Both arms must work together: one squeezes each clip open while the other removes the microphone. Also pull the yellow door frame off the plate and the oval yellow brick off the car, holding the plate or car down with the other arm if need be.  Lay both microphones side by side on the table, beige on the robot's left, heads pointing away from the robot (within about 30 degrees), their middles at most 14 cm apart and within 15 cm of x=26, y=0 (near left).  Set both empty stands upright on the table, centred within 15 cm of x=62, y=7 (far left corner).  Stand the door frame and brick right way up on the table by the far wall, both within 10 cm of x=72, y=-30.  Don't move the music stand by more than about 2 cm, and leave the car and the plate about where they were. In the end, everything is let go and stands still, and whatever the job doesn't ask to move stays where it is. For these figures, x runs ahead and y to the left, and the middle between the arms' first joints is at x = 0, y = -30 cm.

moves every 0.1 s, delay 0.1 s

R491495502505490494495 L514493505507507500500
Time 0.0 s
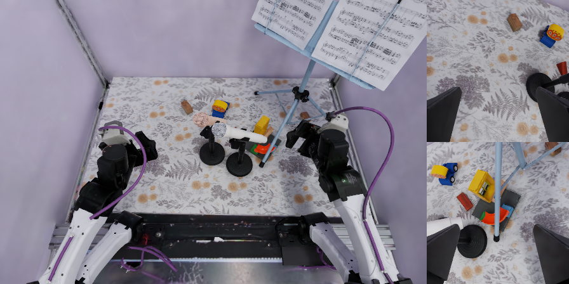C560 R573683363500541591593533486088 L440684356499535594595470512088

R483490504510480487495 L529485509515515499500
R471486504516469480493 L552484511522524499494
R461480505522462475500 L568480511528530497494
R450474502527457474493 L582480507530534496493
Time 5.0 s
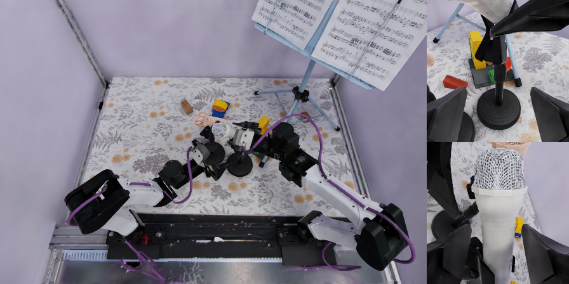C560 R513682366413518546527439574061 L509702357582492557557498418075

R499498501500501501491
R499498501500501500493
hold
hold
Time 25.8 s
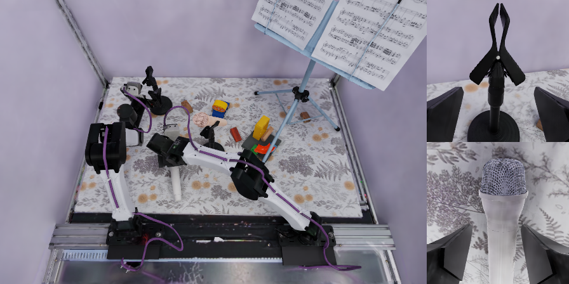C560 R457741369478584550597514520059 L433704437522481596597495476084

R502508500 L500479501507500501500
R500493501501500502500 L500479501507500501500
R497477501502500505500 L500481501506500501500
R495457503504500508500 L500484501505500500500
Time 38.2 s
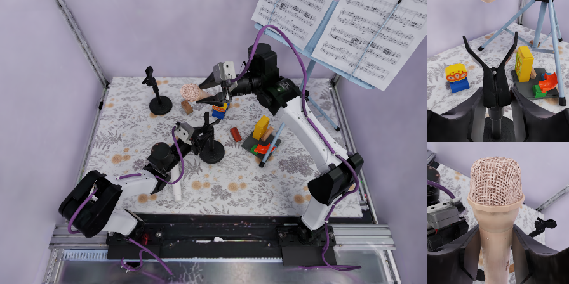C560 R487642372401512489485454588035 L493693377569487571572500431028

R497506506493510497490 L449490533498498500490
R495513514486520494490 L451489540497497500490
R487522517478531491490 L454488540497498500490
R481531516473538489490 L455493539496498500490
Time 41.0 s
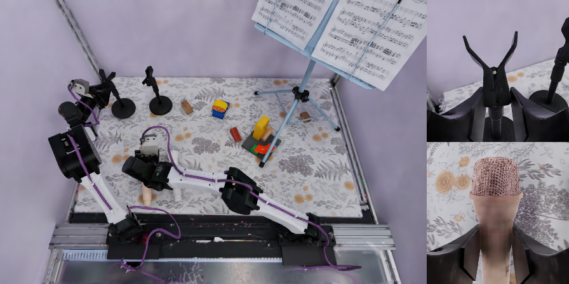C560 R431732363465554576593529523035 L393694429539483591592505462028

R502529505503503496490 L501516500494499495490
R503528504503503496490 L501516500493499495490
R505525503503503495490 L501517500493499494490
R507522502502503495490 L501517500493499494490
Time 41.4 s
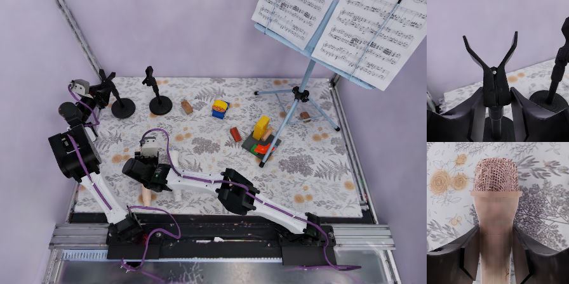C560 R430737364465554576593529522035 L393694429539482591592506462028

R507519502502503495490 L501517500493499494490
R507516502502503495490 L501516500493499495490
R507514502503503495490 L501515500494499496490
R507513502503503495490 L501512499495499497490
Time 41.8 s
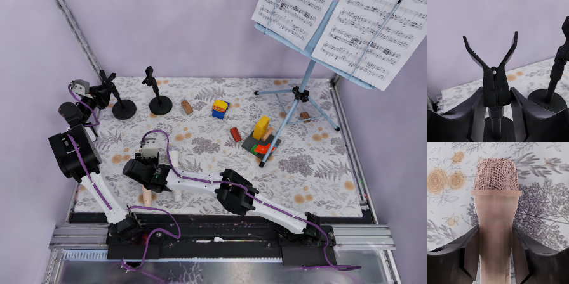C560 R429739364465554576593529522034 L393695429538484591592503462028

R507513502503503495490 L501508500497499498490
R507512502503503496490 L500503500
R506509501502503496490
R505505500502502497490
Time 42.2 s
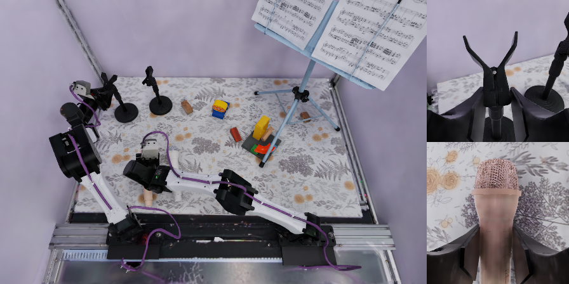C560 R430741364467554578594527521034 L394698429537486592593499462028

R503502499
R502500499
R502499499
hold
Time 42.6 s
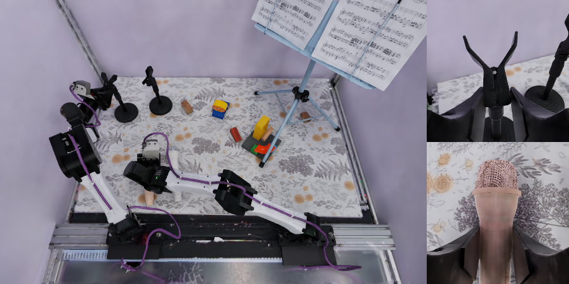C560 R432742365470553579595525519034 L394698429537486592593499462028

R500500498
R500500498
R500499498
hold
R499499498
hold
R499499498
R498499499
R498498499
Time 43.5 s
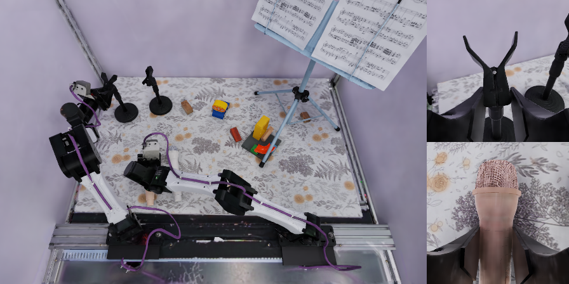C560 R432742365471554579595523519034 L394698429537486592593499462028

R498498499
R498498499499499501526 L500499500500500500529
R498498499499499501526 L500499500500500500529
R498498499499499501525 L500499500500500500527
R498498499 L500505500
R498498499 L500506500497501498500
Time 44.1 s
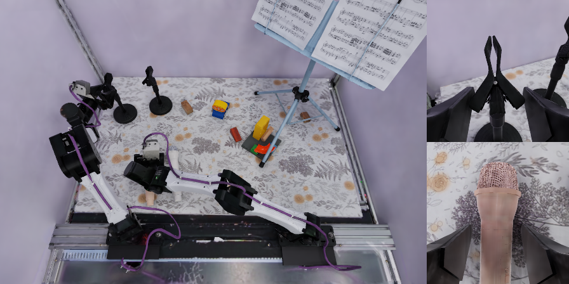C560 R432742365471554579595524519059 L393696429536484592593501463058

R499498499 L500506500497501498500
R499498500 L500506500497501498500
R499498500 L500506500497501499527
R500498500 L500505500497501499527
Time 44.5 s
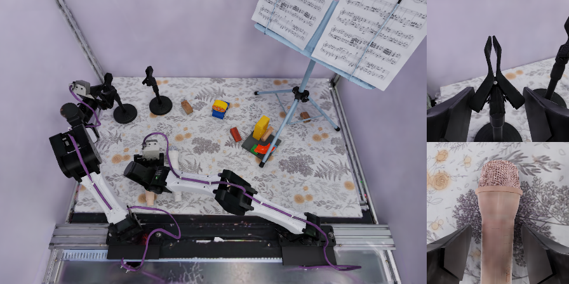C560 R432743365470554578595524520059 L393697430536484592593501463061

R500498501 L500505500498501499520
R500497501 L501503499
R500498501 L501501499
R500498501
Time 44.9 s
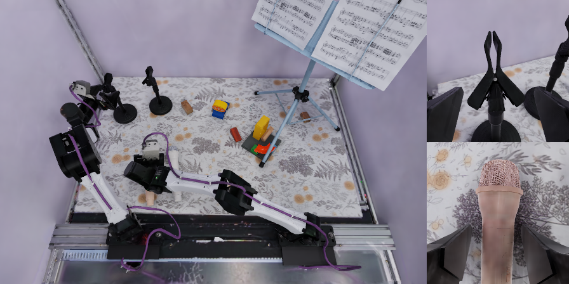C560 R432743365470554578595524520059 L393698429537486592593499463084

R500498501
R498483501501500503500
R496468502502500506500
R495448502503500509500
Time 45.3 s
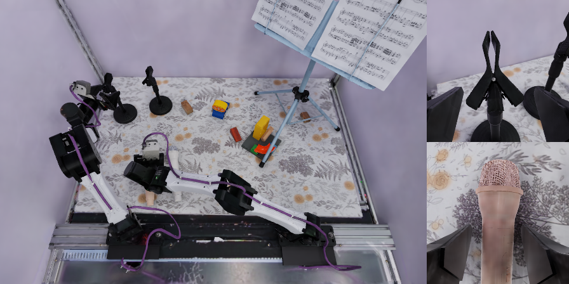C560 R432743365470554578595524520059 L394698429537486592593499462084

R493429503504500513500
R494437502504500511500
R496457502503500508500
R498481501501500504500
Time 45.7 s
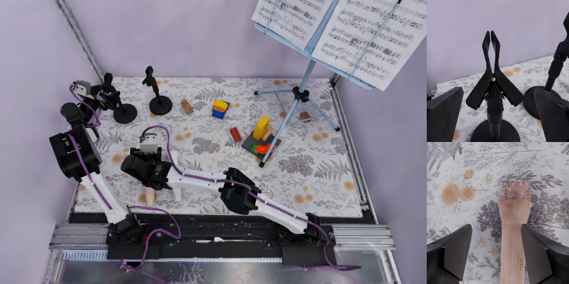C560 R430727365465549580592532521059 L394698429537486592593499462084

R499497501
hold
hold
L499499489501501501500
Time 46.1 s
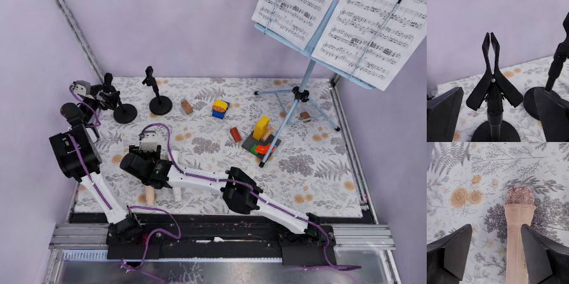C560 R430725365464548580592534521059 L394697429537485592593500462084

L499496478502502501500
R508497504502504500500 L501500461499502499500
R516495508503507500500 L500498449497502497500
R536494512505512497500 L519500451488504490500
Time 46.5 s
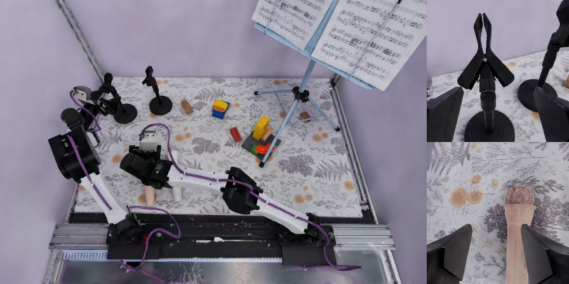C560 R430725365465548580592533521059 L394702423538487591592496461084

R552488517507517495500 L540505460481507483500
R569478522508520494500 L565515473476510480495
R579472529509522495500 L580527482473512478495
R589476534508523493500 L590535488471512479481
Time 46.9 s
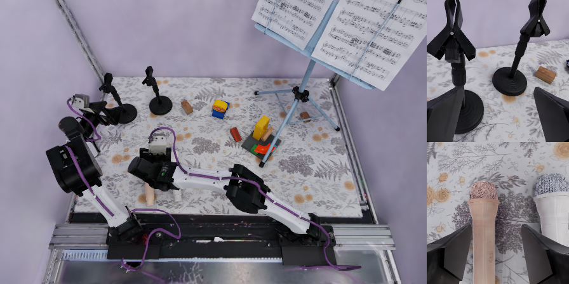C560 R444727366477550584597522513059 L404701411542494591589480458081

R593480536508523492500 L589538490470511480485
R592485534508522492500 L586536490470508483474
R593490530508521491500 L584533490470507485484
R592490528508521491505 L584532488470506487474
